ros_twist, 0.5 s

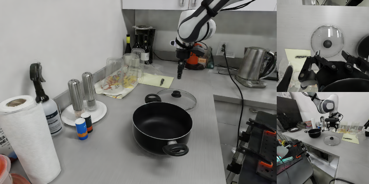R 587 -146 152, 0 0 -100, -37 93 0, 88. Camera 243 642 500, 56 -68 -48, -77 -64 2

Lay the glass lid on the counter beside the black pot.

twist: {linear: {x: -0.001, y: 0.000, z: -0.001}, angular: {x: 0.00, y: 0.00, z: 0.00}}
gripper: {position: 0.088}
